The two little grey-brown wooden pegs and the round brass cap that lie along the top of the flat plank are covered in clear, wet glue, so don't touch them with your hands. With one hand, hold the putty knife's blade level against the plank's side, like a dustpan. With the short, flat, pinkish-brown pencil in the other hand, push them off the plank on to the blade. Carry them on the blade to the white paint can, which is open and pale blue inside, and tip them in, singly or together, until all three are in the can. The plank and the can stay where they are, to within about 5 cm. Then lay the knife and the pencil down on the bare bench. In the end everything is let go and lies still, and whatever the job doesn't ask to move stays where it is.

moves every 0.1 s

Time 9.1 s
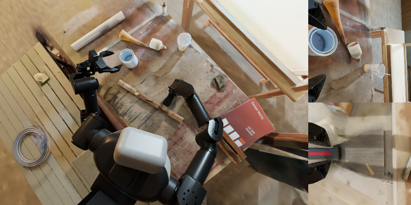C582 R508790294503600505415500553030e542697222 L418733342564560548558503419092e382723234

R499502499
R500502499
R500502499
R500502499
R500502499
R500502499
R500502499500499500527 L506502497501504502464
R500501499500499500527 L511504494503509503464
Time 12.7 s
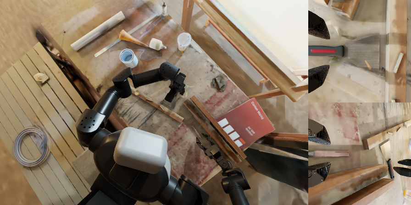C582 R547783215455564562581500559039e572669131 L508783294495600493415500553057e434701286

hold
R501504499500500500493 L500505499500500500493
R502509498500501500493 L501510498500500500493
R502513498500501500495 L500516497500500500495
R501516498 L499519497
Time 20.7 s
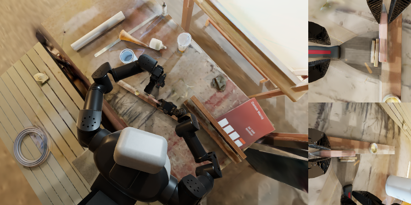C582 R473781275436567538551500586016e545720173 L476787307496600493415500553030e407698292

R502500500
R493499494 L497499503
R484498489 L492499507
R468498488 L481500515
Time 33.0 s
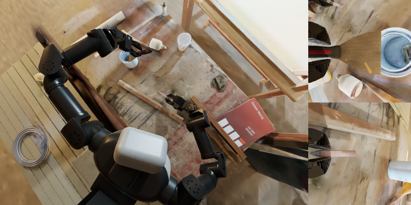C582 R489783284435564541554500584016e550717177 L450744353546589494513500599030e373652295

hold
hold
hold
hold
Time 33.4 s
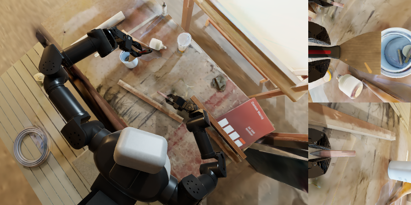C582 R489783284435564541554500584016e550717177 L450744353546589494513500599030e373652295

hold
L506501499501500503490
L513502498501500506490
L534503492502502512490
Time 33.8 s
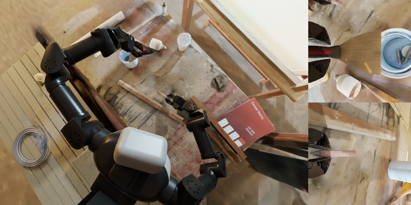C582 R489783284435564541554500584016e550717177 L453745353539592495511500599030e379651298

L546506490503502518490
L551517479503503520490
L543531475503502520490
L525546467502502517490
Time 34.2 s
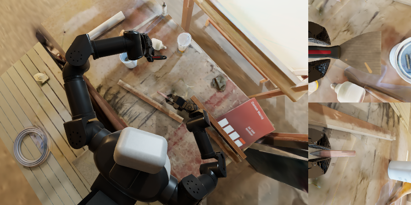C582 R489783284435564541554500584016e550717177 L470754345513599499512499599030e405649306

L514551465502501514490
R500503500 L506554464500500512490
R500507500 L508553465500501511490
R499510500 L504547474501501509490
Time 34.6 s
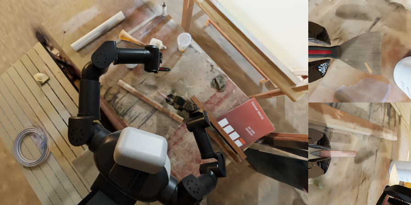C582 R490785284435564541554500584016e550717177 L474775332495600501513500599030e422660305

R499510500 L504540480500501506490
R499508500 L501532491
R499506501 L500528496
R499504502 L499519501
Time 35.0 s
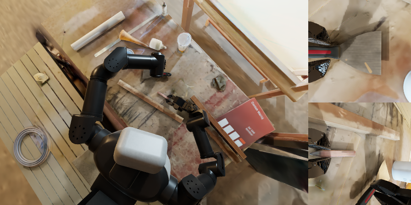C582 R490789284435564541554501584016e549717177 L475788329492600501513500599030e429668303

R499504501 L498512500
R499502501 L499505501
L499502500
hold
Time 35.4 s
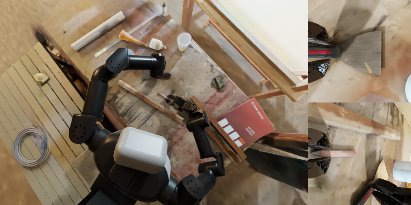C582 R490789284435564541554501584016e548717177 L475790329492600501513500599030e430670303

hold
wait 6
R500500500500500500525 L500501500500500500527
R500501500500500500525 L500501500500500500527
R500500500500500500522 L500500500500500500524
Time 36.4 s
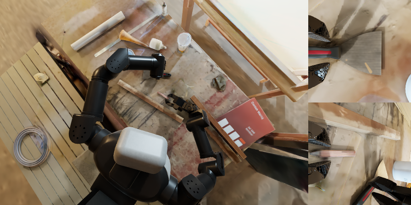C582 R489789284435564541554500584034e548718177 L475790329492600501513500599050e430670303

R500498500500500500509 L499499501500500500510
R502493499 L500493501
R504488498 L500487500
R508474497 L501470500
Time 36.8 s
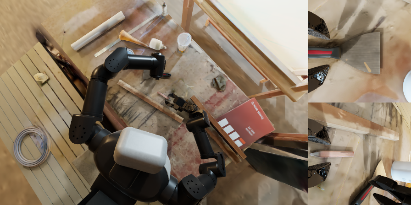C582 R490786283435564541554501584039e550717176 L474786328491600501513501599056e429667303

R510461496 L502456500
R510455497 L505449502
R510454497 L504449501
R507466498 L503463501
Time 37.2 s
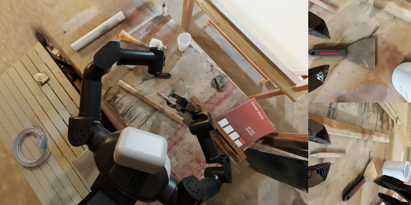C582 R493771281435564540554501584039e555713173 L474770328491600501513501599056e425657305

R505477500e502499496 L503476501
R502490499e498502497 L500489499
R501496501 L501495500
hold
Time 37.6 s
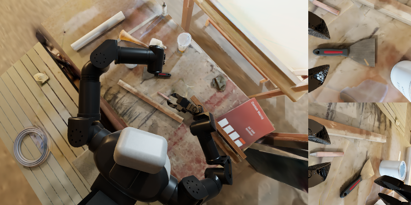C582 R494766281435564541554500584039e556713172 L475764329491600501514500599056e424654306

hold
hold
hold
hold
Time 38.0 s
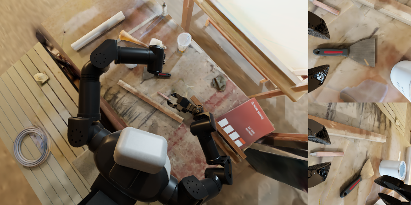C582 R494766281435564541554500584039e556713172 L475764329491600501513500599056e424654306

hold
hold
hold
hold
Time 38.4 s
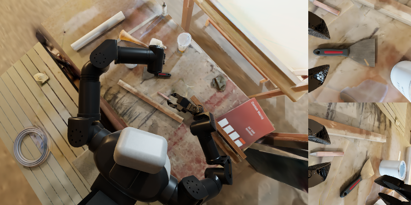C582 R494766281435564541554500584039e556713172 L475764329492600501513500599056e424654306

hold
hold
hold
hold
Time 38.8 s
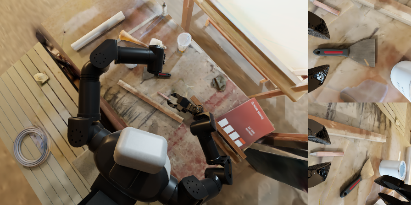C582 R494766281435564541554500584039e556713172 L475764329492600501513500599056e424654306

done
